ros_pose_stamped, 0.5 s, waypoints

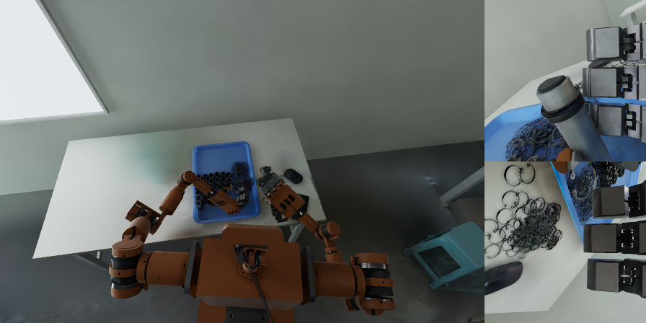R 458 -110 164, 48 0 -87, -87 3 -48, 32, tips -132 -55 130, -137 -97 126, -108 -119 125, -85 -144 113. L 541 105 66, 98 -17 -10, -15 -97 20, 26, tips -135 63 125, -126 99 122, -98 121 122, -74 144 110. Camera -166 12 1399, 56 4 -83, 6 -100 0
right_pose: {position: {x: 0.4576, y: -0.1102, z: 0.1642}, orientation: {x: -0.675, y: 0.694, z: -0.174, w: 0.180}}
right_gripper: {position: 0.0324}
right_thumb: {thumb_x: -0.1322, thumb_y: -0.0550, thumb_z: 0.1296}
right_index: {index_x: -0.1370, index_y: -0.0969, index_z: 0.1265}
right_middle: {middle_x: -0.1076, middle_y: -0.1192, middle_z: 0.1253}
right_ring: {ring_x: -0.0854, ring_y: -0.1441, ring_z: 0.1126}
left_pose: {position: {x: 0.5409, y: 0.1052, z: 0.0656}, orientation: {x: 0.743, y: 0.010, z: 0.658, w: 0.126}}
left_gripper: {position: 0.0261}
left_thumb: {thumb_x: -0.1348, thumb_y: 0.0634, thumb_z: 0.1251}
left_index: {index_x: -0.1264, index_y: 0.0987, index_z: 0.1220}
left_middle: {middle_x: -0.0983, middle_y: 0.1208, middle_z: 0.1216}
left_ring: {ring_x: -0.0740, ring_y: 0.1442, ring_z: 0.1101}

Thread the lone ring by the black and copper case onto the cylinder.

right_pose: {position: {x: 0.4735, y: -0.0847, z: 0.1728}, orientation: {x: -0.694, y: 0.683, z: -0.159, w: 0.164}}
right_gripper: {position: 0.0313}
right_thumb: {thumb_x: -0.1322, thumb_y: -0.0549, thumb_z: 0.1297}
right_index: {index_x: -0.1369, index_y: -0.0969, index_z: 0.1267}
right_middle: {middle_x: -0.1075, middle_y: -0.1191, middle_z: 0.1252}
left_gripper: {position: 0.0254}
left_thumb: {thumb_x: -0.1343, thumb_y: 0.0627, thumb_z: 0.1258}
left_index: {index_x: -0.1265, index_y: 0.0987, index_z: 0.1223}
